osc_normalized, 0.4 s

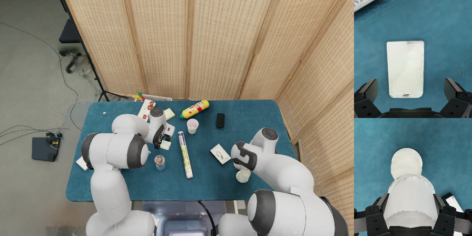R 365 -328 148, 0 3 -100, -9 100 3, 54. L 518 164 52, 0 0 -100, -97 26 0, 85. Camera -84 22 1249, 55 4 -83, 5 -100 -1

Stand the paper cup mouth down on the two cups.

[0.005, 0.000, 0.000, -0.011, -0.002, -0.011, -0.27, -0.002, -0.004, -0.005, 0.000, 0.000, 0.000, -1.00]
